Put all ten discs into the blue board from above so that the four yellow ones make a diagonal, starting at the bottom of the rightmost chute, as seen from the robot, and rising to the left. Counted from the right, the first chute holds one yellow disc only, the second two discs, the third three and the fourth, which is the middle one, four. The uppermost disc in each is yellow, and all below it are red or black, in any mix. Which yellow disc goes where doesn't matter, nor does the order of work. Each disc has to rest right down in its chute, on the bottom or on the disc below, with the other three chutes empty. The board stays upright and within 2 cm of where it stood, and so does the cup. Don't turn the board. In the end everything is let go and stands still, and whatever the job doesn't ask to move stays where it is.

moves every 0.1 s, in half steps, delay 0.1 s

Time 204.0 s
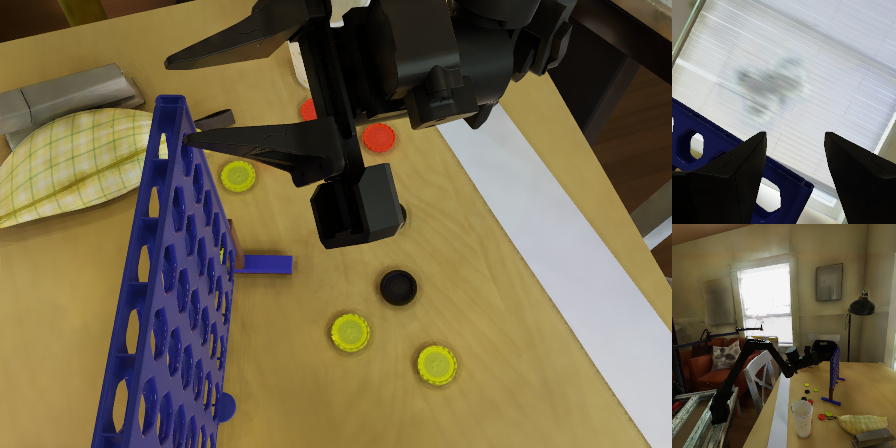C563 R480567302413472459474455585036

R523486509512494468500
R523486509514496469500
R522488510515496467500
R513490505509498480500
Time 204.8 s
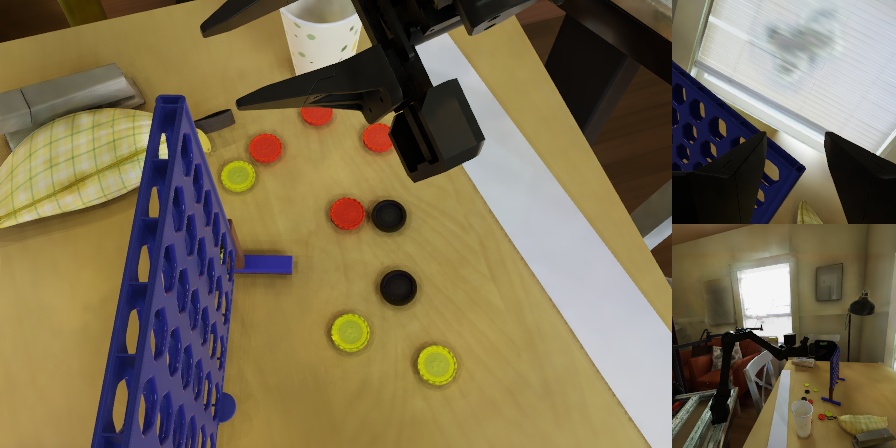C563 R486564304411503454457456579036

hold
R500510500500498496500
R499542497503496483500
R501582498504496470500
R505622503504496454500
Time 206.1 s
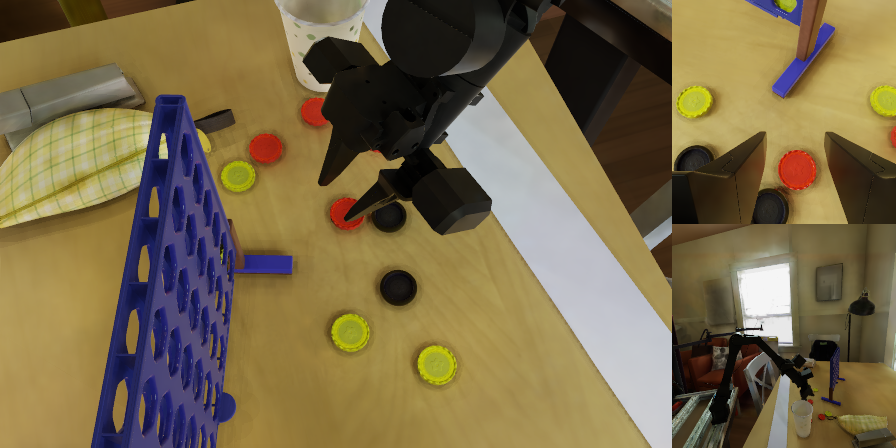C563 R501623319446578469447498585036

R512518512502504489500
hold
hold
hold
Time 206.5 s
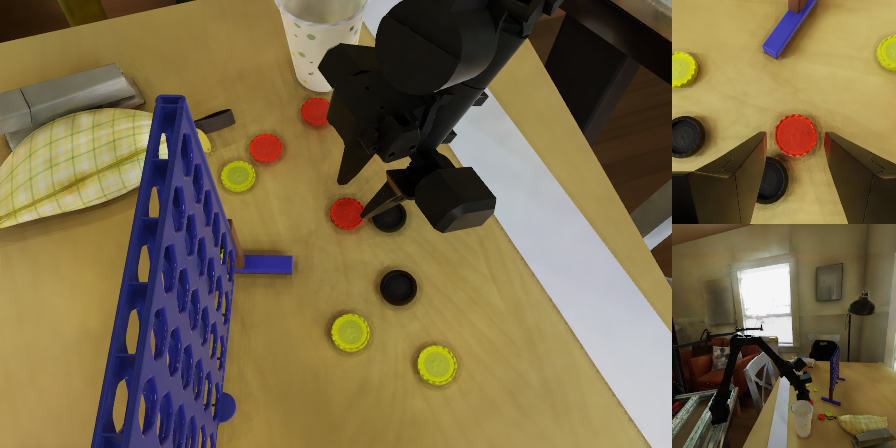C563 R504627321451582471450501587036

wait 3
R498504499500500500507
R497508498500500500507
R496510500
R497510498
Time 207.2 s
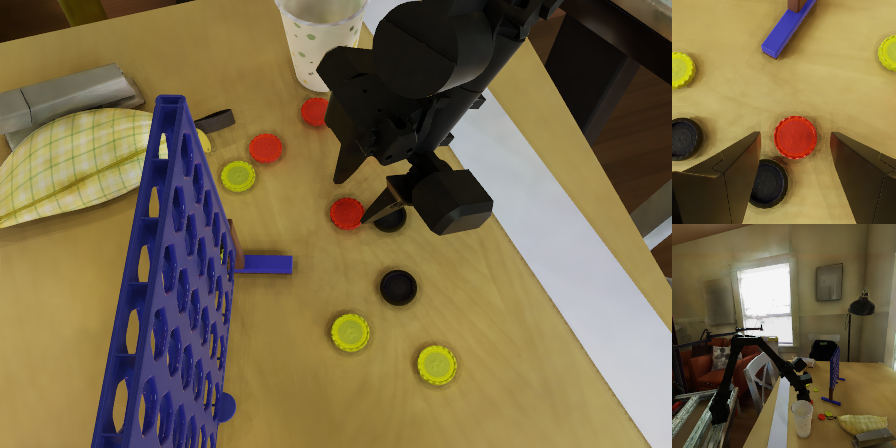C563 R503628321451582472451501587043

R497508498
R497508498
R497508498
R497510498
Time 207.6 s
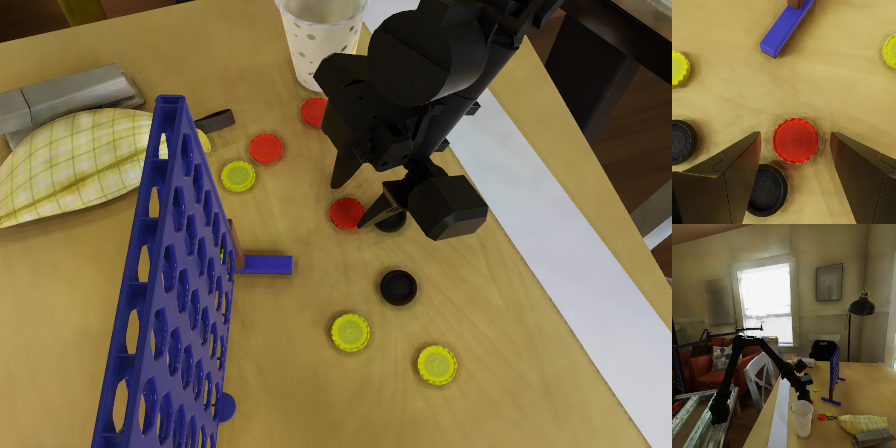C563 R503630321451582472450501587043

R497508498
R497508498
R496508500
R495508497
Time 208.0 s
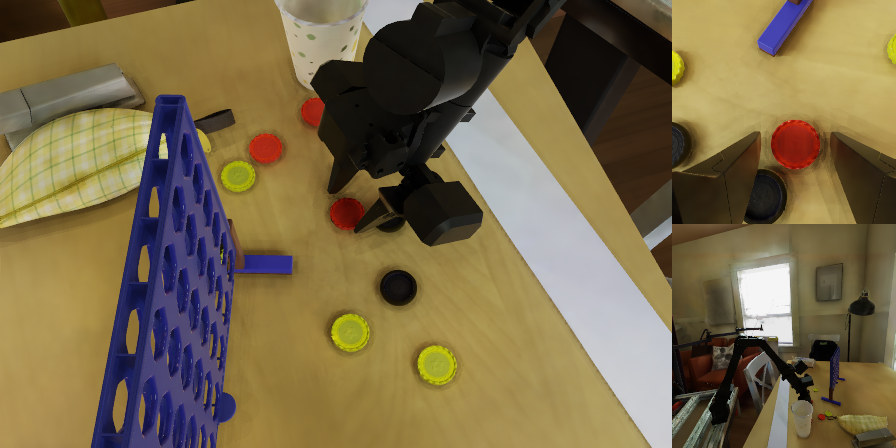C563 R502632320451582472451501587043

R495508497
R497506501
hold
hold
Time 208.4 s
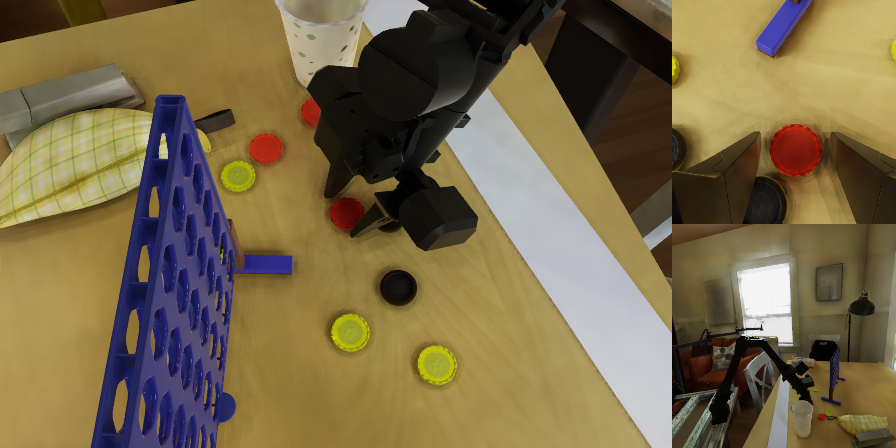C563 R501633320451582471451501587043

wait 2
R500500500500502500495
R502500501500502500495
R500500500500500500493
R501500498500500500493
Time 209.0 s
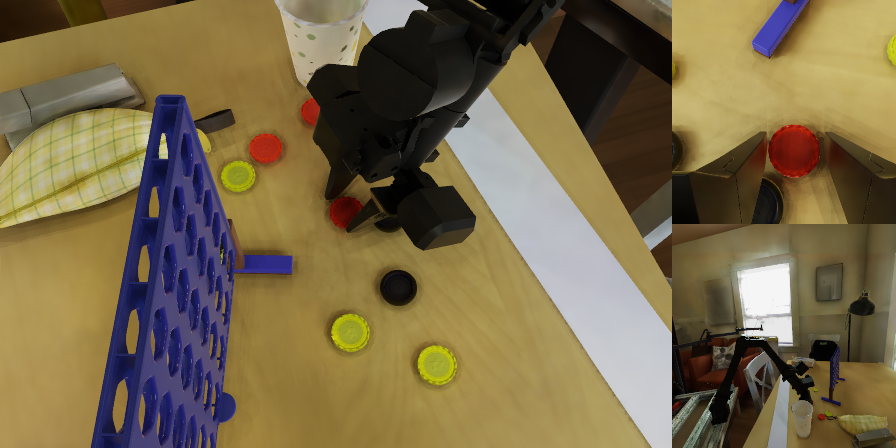C563 R501633321450582472451500587036

R501498498500500500495
R501500498500500500494
R499492502500500500495
R499482502500498500495
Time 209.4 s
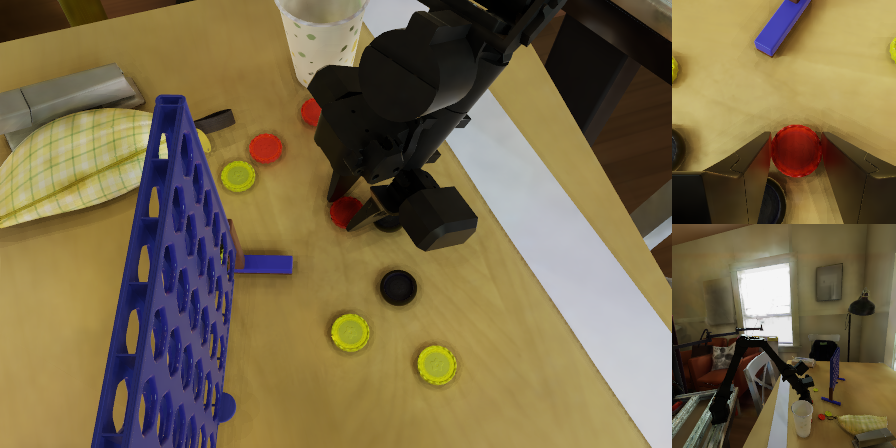C563 R501633320451582472451500587030

R503482499498494508506
R506486497495492516500
R510492499493490519500
R510490499495490520500
